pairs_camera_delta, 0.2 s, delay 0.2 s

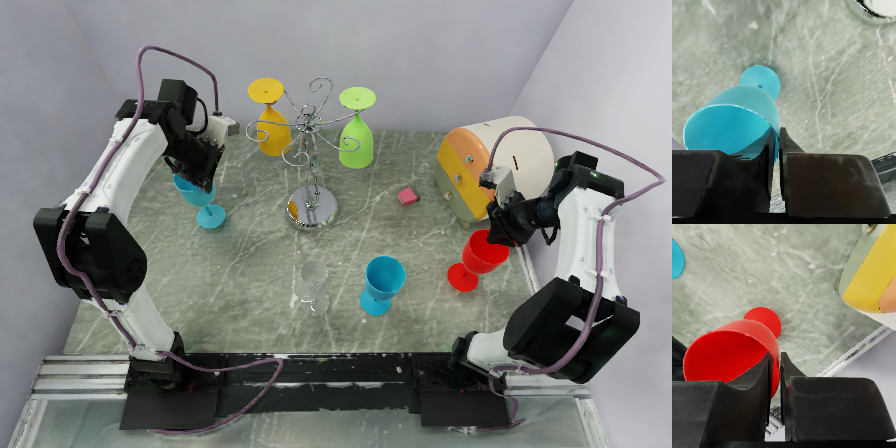R 339 25 779, -42 13 90, 67 -62 41, 5. L -292 -88 822, 15 23 96, 87 44 -24, 4. Camera 854, 4 -52 -86

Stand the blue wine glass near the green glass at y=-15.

R: rotation rx=-0.1 ry=+0.1 rz=+0.0 grip=-5 | L: position x=+0 y=+22 z=-31 rotation rx=-0.1 ry=-0.7 rz=-1.0 grip=-4
